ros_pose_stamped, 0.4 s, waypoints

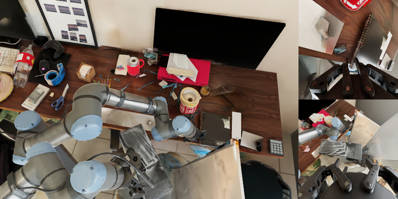R 309 -335 440, 42 0 -91, 2 -100 1, 87. L 743 -241 22, 43 -13 -89, 86 -25 45, 26. Camera 235 -535 1326, 27 43 -86, 86 -52 0
right_pose: {position: {x: 0.3088, y: -0.3346, z: 0.4404}, orientation: {x: 0.976, y: 0.012, z: 0.216, w: 0.001}}
right_gripper: {position: 0.0872}
left_pose: {position: {x: 0.7429, y: -0.2411, z: 0.0223}, orientation: {x: 0.779, y: 0.582, z: 0.139, w: 0.186}}
left_gripper: {position: 0.0256}

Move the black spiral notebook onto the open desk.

right_pose: {position: {x: 0.3088, y: -0.3349, z: 0.4411}, orientation: {x: 0.976, y: 0.012, z: 0.216, w: 0.001}}
right_gripper: {position: 0.0874}
left_pose: {position: {x: 0.7367, y: -0.2513, z: 0.0323}, orientation: {x: 0.782, y: 0.578, z: 0.139, w: 0.187}}
left_gripper: {position: 0.0254}
